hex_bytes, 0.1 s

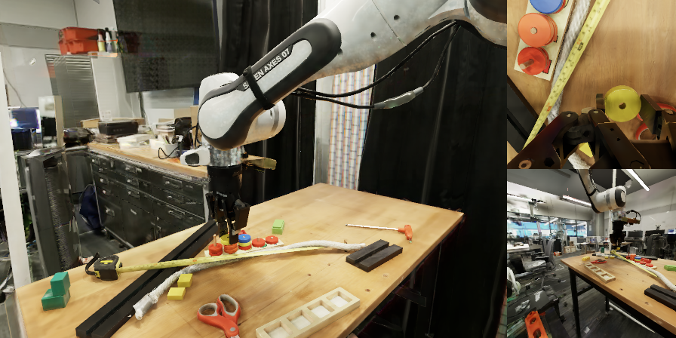R -65 297 630, 1 100 2, 64 1 -77, 35. Camera 407, -1 22 97, 100 3 0

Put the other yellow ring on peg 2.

8537D28047FC7FE840FFA
